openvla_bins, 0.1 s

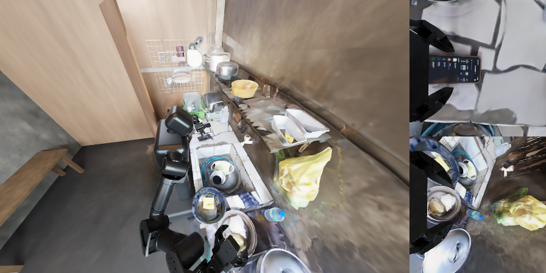R 152 466 538, 64 6 77, 64 51 -57, 94. L 1 20 1460, 27 62 73, 38 63 -68, 94. Camera 1013, 0 -73 -68

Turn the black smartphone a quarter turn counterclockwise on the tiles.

128 128 128 128 128 128 255 128 128 128 128 128 128 250
